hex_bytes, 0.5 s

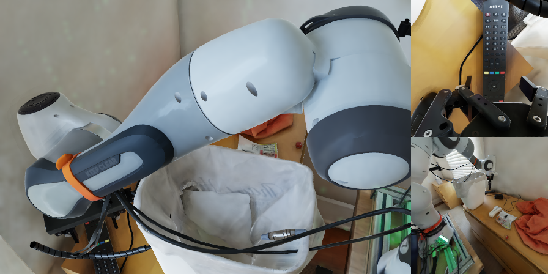R -242 678 370, 7 99 -12, -92 1 -40, 83. Camera 744, 0 71 70, 100 0 0

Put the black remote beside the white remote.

7E48608C28247947990F0
